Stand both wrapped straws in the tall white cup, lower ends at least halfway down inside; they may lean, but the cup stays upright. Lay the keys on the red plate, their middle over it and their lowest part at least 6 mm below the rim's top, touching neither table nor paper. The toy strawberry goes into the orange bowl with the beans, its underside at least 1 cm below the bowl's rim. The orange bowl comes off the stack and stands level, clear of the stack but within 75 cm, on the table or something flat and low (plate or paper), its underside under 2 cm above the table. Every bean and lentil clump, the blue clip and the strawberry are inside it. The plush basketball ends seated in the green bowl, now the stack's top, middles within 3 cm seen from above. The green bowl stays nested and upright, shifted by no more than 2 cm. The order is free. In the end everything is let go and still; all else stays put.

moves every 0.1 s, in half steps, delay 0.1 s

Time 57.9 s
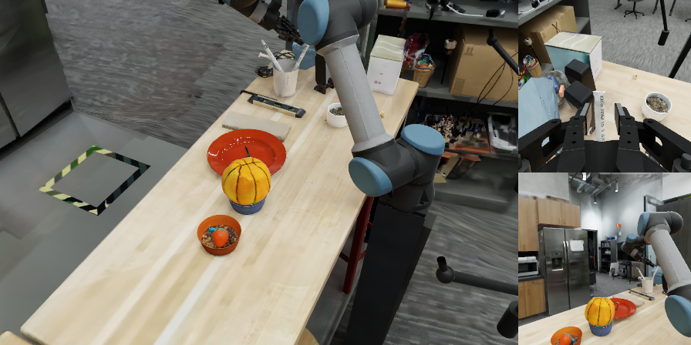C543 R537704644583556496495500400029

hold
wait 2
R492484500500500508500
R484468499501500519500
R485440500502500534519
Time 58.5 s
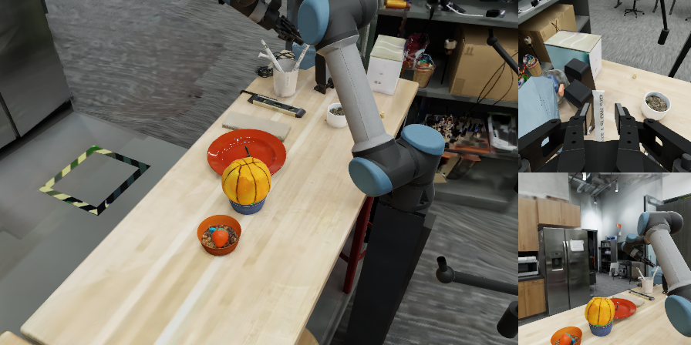C543 R536703643581558496495499400030

R493424502502500542519
R504412501503500545540
R510414501501500544532
R513428500502502536536
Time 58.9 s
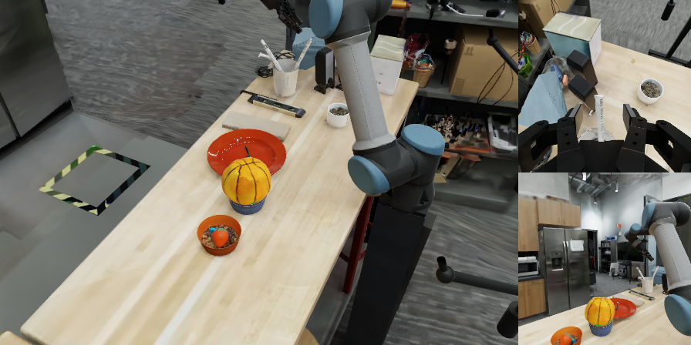C543 R534690643564577497495499400054

R510444501502500528526
R506472500502500513514
R504484501
R502496501
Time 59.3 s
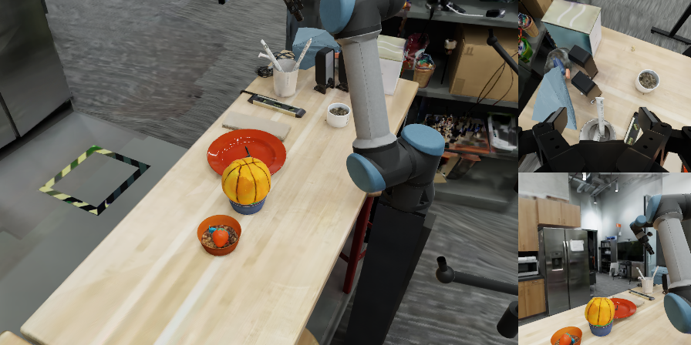C543 R536682643551586497495500400084

R502496501
hold
hold
hold
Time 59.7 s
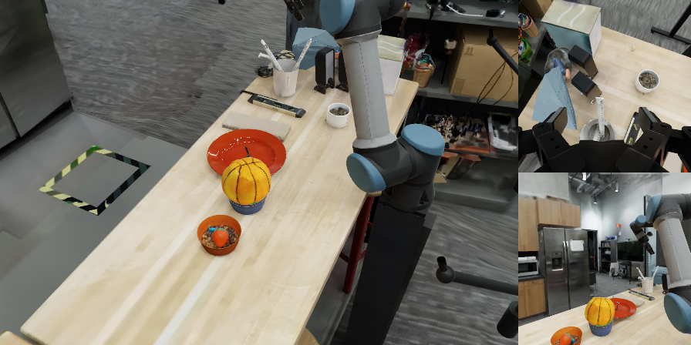C543 R536682643551586497495500400084

hold
hold
hold
hold
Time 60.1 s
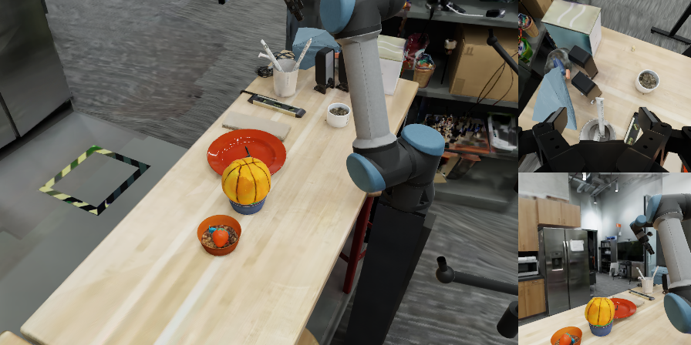C543 R536682643551586497495500400084

hold
hold
hold
hold
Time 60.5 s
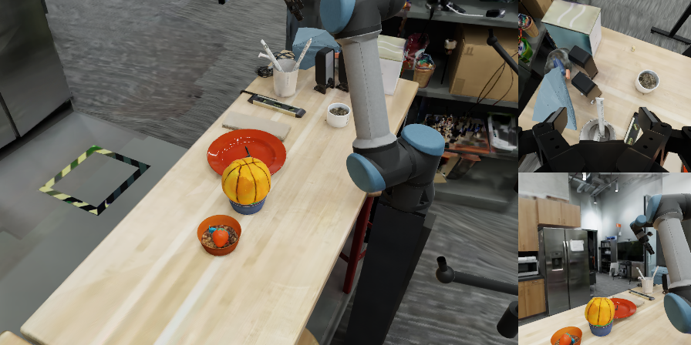C543 R536682643551586497495500400084

done
